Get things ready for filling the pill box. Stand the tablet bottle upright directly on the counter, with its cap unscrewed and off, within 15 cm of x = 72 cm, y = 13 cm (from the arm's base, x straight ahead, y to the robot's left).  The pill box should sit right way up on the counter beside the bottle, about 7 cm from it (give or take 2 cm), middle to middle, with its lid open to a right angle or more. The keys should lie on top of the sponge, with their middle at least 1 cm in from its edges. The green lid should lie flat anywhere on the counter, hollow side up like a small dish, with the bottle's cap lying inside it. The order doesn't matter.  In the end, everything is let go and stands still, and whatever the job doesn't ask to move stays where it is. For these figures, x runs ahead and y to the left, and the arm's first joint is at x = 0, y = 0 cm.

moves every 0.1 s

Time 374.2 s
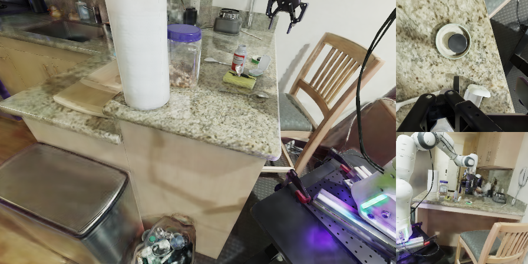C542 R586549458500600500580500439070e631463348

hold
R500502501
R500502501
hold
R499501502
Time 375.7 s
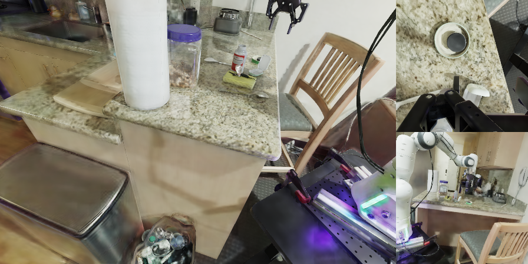C542 R586549457500600499580500440070e631463348

R500500502
R500500502
R500500502
R500500502
R500500502
R500500502
done
